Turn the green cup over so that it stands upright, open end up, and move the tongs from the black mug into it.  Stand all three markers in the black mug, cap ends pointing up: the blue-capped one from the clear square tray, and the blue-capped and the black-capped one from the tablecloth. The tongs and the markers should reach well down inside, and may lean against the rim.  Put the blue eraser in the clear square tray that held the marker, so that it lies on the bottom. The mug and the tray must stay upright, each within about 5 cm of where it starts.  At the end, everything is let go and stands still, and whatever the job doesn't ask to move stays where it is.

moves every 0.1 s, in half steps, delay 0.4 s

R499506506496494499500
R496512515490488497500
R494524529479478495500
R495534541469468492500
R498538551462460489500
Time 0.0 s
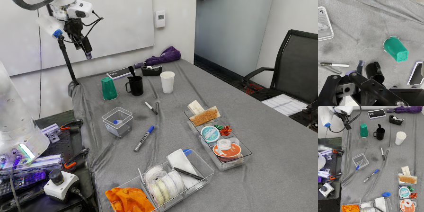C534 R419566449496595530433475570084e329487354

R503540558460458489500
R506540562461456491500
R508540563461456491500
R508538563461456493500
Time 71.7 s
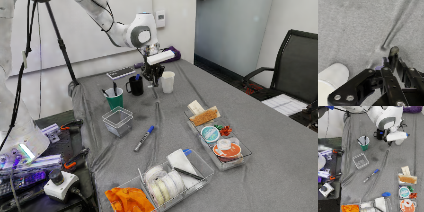C534 R490616481513598488414505449014e412493412

R453406559452506472490
R445432556456506475490
R440456552459506477490
R449478541465506482490
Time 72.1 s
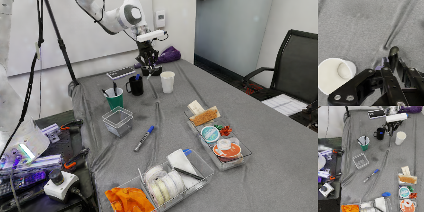C534 R486601489527591468415507447014e405493421

R455496530468506486490
R462504521472506489490
R468508514477506493490
R471506510481506494490
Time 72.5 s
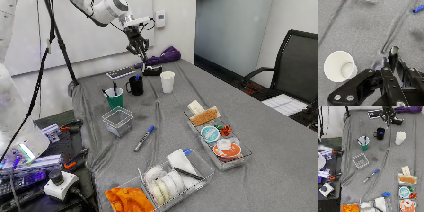C534 R476591499540578451416509446014e400497431

R476502505483506496490e487532536
R480498501486504498490
R482498500488504498490
R480500499488504500490
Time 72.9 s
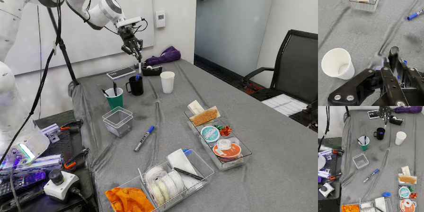C534 R470593503544569443416509446014e397502439

R479500497488506500490
R481500496488506500490
R485500496490504499490
R489500493492504501490
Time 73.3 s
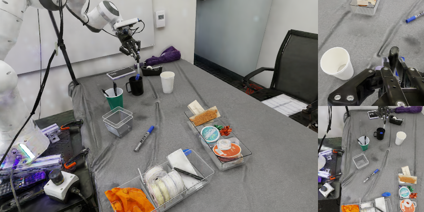C534 R467593505547564440417509446014e395505443

R493498491492504503490
R496496486495506505490
R496494486495504505490
R496494486495504505490
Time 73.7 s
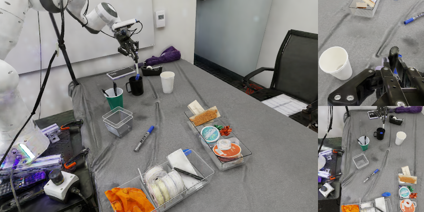C534 R465594506548562438417510445014e394507445

R494494487495504505490
R495496491495504505490
R495500495497502504490
R496502499499500506490
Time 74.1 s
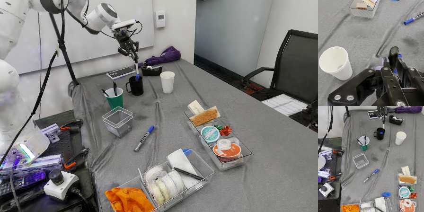C534 R465594506548561437417510446014e394508445

R494504501
R494502501
R494502501
R496502499
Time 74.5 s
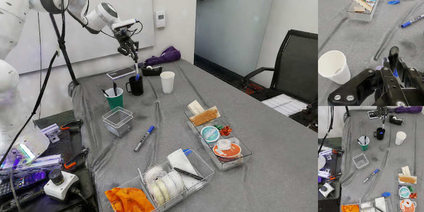C534 R465593504547560435416509447014e394508446

hold
hold
hold
hold
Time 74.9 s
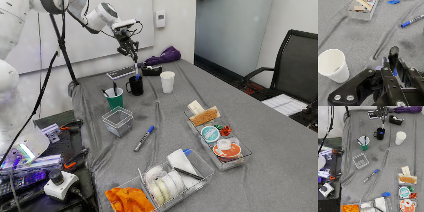C534 R465593505546560435416507446014e394508446

hold
hold
hold
R500512500
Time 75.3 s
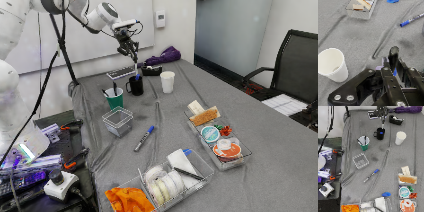C534 R465593504546561435416507447014e395508446

R502526500
R508548501
R517566504
R521580505
R523584507
R521580509503502494490
R517574510503502494490
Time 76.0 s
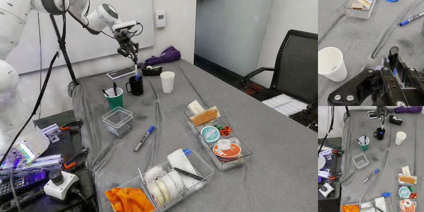C534 R465597504545561435416505447014e396510446

R513560510503500492490
R511548511503500492490
R511530511503500492490
R513514510503498492490
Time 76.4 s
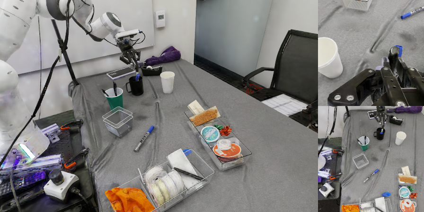C534 R465610504543562434415503447014e398515449

R516506512503498492520
R515502510503498490520
R515502510503498490520
R513504508503498490512
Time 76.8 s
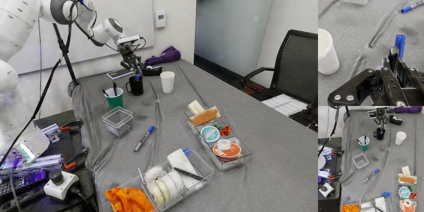C534 R465615503543562434415502448014e399517450

R513504508501498492505
R509502505501498494500
R504502503
hold
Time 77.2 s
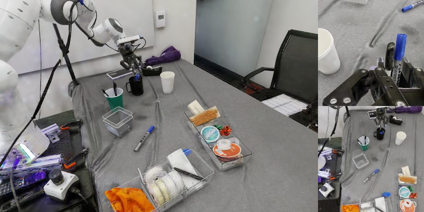C534 R466615504543562435415504448035e399518450

hold
hold
hold
hold
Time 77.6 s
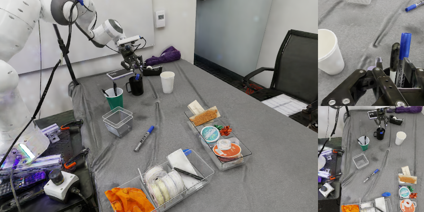C534 R467615505546561435415507447034e398518450

R497488506
R490476513
R485448512500504502500
R478424505502508502500
R488422471502518504500
R494428440507524507500
R501442413509530511500
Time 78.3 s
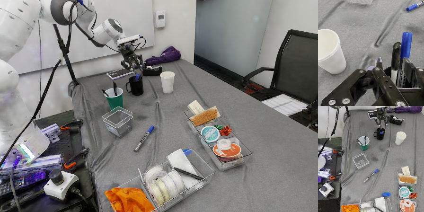C534 R467613507546561436416508447034e398518450

R501462417509526509500
R500476405509526509500
R495486400509526509500
R494492394511528509500
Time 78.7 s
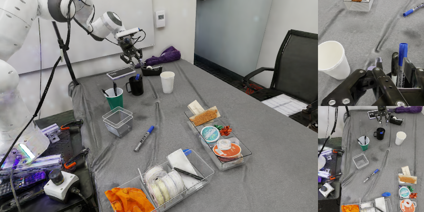C534 R469603503541563434411511455034e398513447

R491494412511524509500
R494502410513524508500
R492510406513526508500
R495518398515528506500
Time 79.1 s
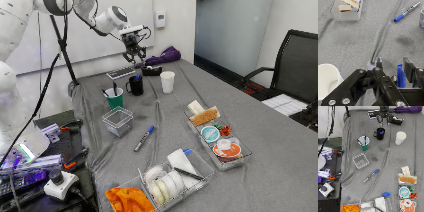C534 R472600492533566432407511466034e401508442

R491514414511522507500
R491520414513524506500
R487526415513526506500
R488534409515528508500
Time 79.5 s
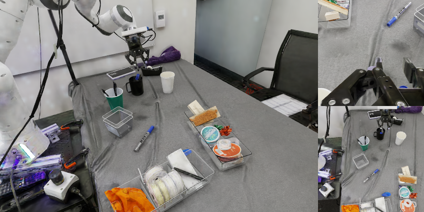C534 R476602481524569432403511477034e403503436

R486528425513522506500
R488532425513524506500
R488536425515526506500
R487542419515528506500
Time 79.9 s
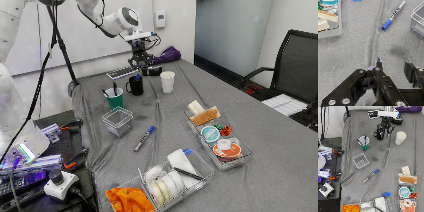C534 R478606470515573433401510489034e406500431

R485534431513524506500e500478470
R487536431513524506500
R487540431515526506500
R487546427515528506500
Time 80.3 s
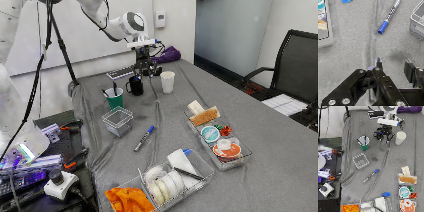C534 R482613458506577436400509502034e408499426

R484536440513524506500
R488540437513526506505
R488546439515528506505
R490556435517530506500
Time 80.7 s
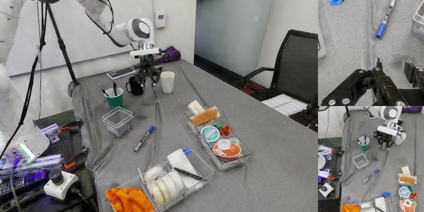C534 R484620448499579439401508513034e411499423

R489548447513524506500
R490548451513524506500
R487542461511522507500
R486540468511520507500
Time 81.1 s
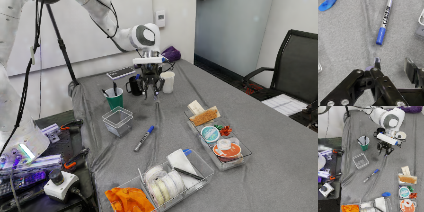C534 R486625440492582444403507523040e414499420

R486536472511518505500
R487530476511516505500
R485526480509514505500
R482518488507512505500
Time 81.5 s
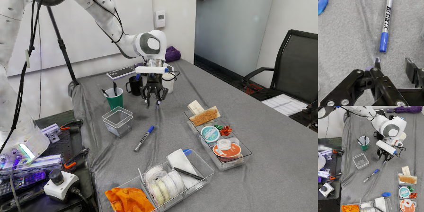C534 R487631432486584448405504532040e417500417

R481514490507510505500
R481514492507510505500
R483516490509510505500
R484518488509510505500
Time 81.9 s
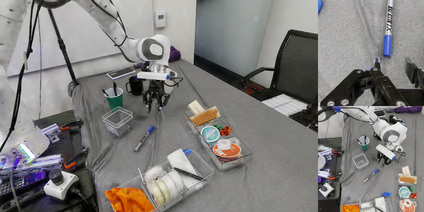C534 R488635428483585450407503537040e419502416

R484516488507510505500
R483512492507508505500
R482510498507506505500
R480506503506506503500
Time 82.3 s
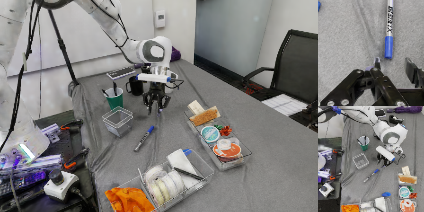C534 R489637427482586452408503540040e420502415

R480504503506506503500
R480504503504506503500
R478504501505506505500
R482502500504504503500
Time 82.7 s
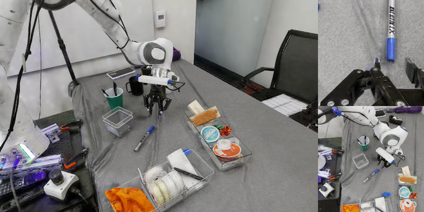C534 R489637426481586452409502541040e421503414

R488500500
R492498501
R494494501
R496492502
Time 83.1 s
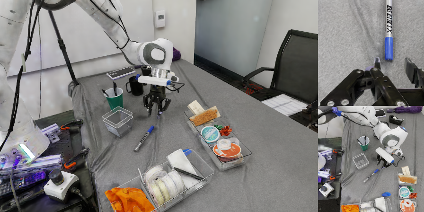C534 R487638426479586454410501543040e421503414

R496492502
R498494502
hold
hold
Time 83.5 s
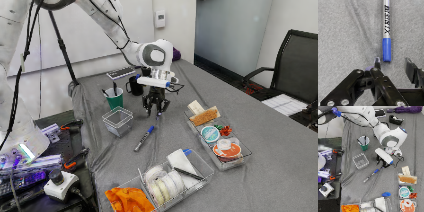C534 R486638426478587455410500543040e420502414

hold
hold
hold
hold
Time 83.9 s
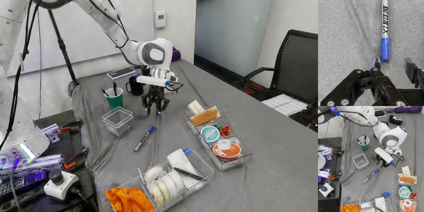C534 R486638426479587455410500543040e420502413

hold
R499510494
R498518486
R492538473500498500500
R489556459
R491560459
R493558461
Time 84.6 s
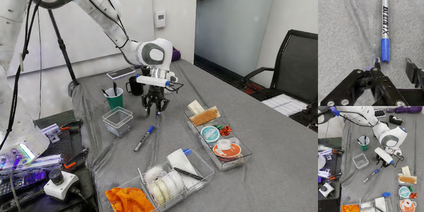C534 R486638426478587455410500543040e420502413

R500546468496496499500
R505536475494494497500
R510524481494494497500
R510516487494494497500
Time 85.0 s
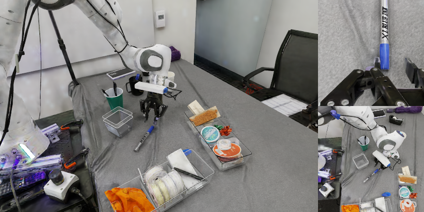C534 R483645421477587457410498544039e422502412

R513510488496496497489
R513508488496496497489
R513508488496496497481
R513508488496496497489
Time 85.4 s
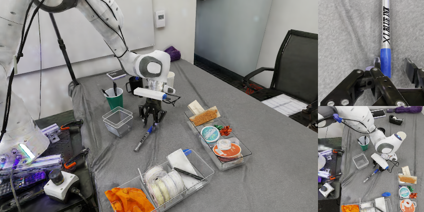C534 R482649419477587457410497543038e423504412

R511508491496498497482
R507506495496498499490
R506506497496500499482
R504506499498500498484
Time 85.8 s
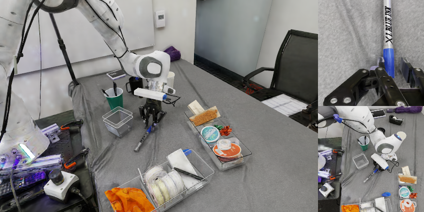C534 R482649419478587456409498542019e423504412

R502492502498500498484
R502478504500500498484
R500440514510496499490
R495402525520492497490
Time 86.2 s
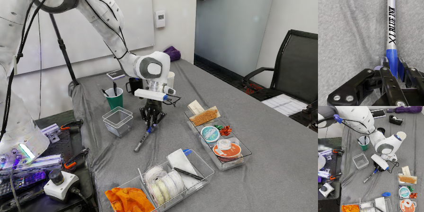C534 R483649418479587455409499541017e423504412

R487362542532486498490
R471334556540484501490
R463366543534488502490
R456370548536488501490
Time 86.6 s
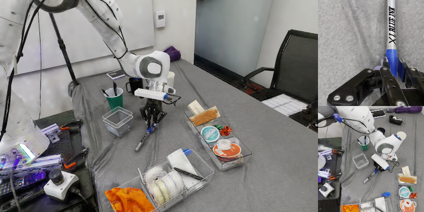C534 R485645420482588457408500538017e420500411

R447374557539486503490
R444372578545482502490
R445364590547480502490
R442362598546478500490
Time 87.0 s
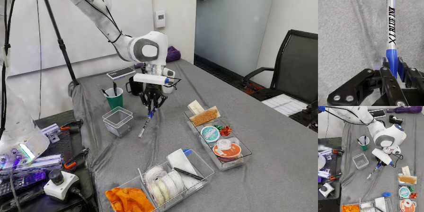C534 R485628426486594468405497532017e411491406

R441366602546478500490
R439374605546478500490
R437380607546478500490
R438388611546478500490
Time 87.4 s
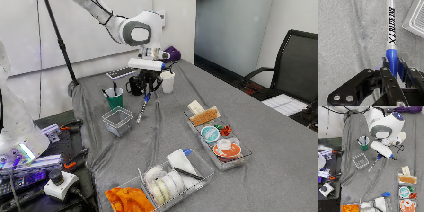C534 R480609442488599489403490521017e399482401

R436394615544478500490
R441410604540478499490
R446424596536480499490
R451436589532482500490
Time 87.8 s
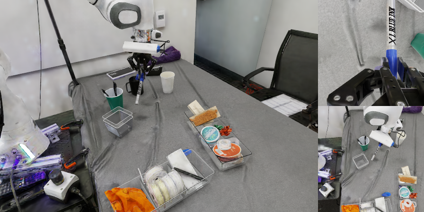C534 R475595458489599507401488510017e390477399

R462452565524486501490
R464456567524488499490
R466456577528488498490
R463450589532486498490
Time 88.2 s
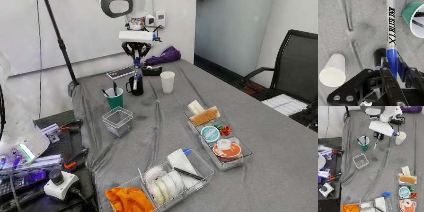C534 R469583474488596524401488498017e384475398

R469456575526488499490
R468460577526486499490
R469464585528486498490
R466466597530486498490
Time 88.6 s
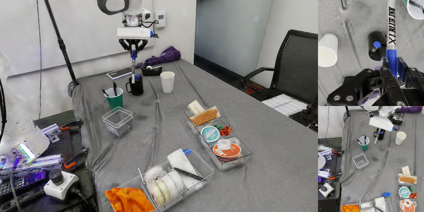C534 R466580483487594533401489493017e382475398

R472472580526488499490
R473488584528486498490
R475500590530486500490
R474510596532484500490
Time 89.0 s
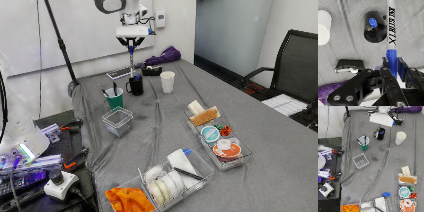C534 R461576495486589543401491486017e382475399

R480510579526486499490
R483518571526488499490
R488520560524488499490
R489520554524490499490
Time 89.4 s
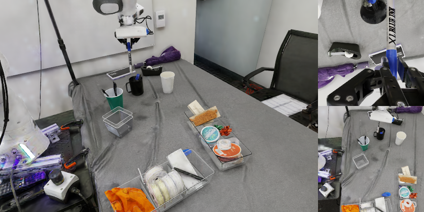C534 R457578506484584552402494480017e384476402

R492518547522490499490
R493512543520492499490
R495506541518494498490
R496496535514496498490
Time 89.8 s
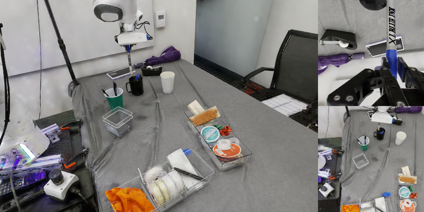C534 R455583512481580557403495475017e387478404

R496492531514496498490
R496492529514496498490
R496494531514496498490
R496496531514496498490
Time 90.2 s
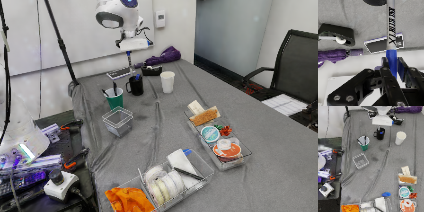C534 R454587515480577561404497472017e391479406

R496496529514496498490
R497492527512496498490
R499488522510498499490
R499482520510498499490
